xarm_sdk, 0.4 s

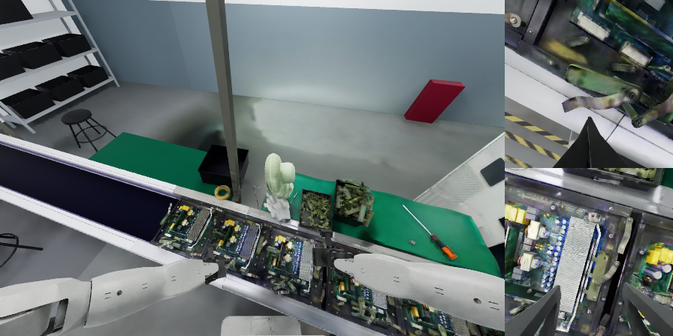R 379 -243 139, 37 -2 -93, -5 -100 0, 60. L 333 222 52, 17 5 -98, 22 -98 -1, 0. Base. Camera 159 58 968, 66 0 -75, 0 -100 0
right.set_servo_cartesian([379.1, -243.4, 139.3, 179.8, -21.7, -2.6])
right.set_gripper_position(563)
left.set_servo_cartesian([332.7, 222.3, 51.7, -179.6, -10.3, 12.7])
left.set_gripper_position(0)
base.move(0.0, 0.0, 0.0)

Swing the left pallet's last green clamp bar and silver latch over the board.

right.set_servo_cartesian([379.1, -243.5, 139.3, 179.8, -21.7, -2.6])
right.set_gripper_position(569)
left.set_servo_cartesian([356.7, 234.0, 39.7, -179.5, -9.4, 12.2])
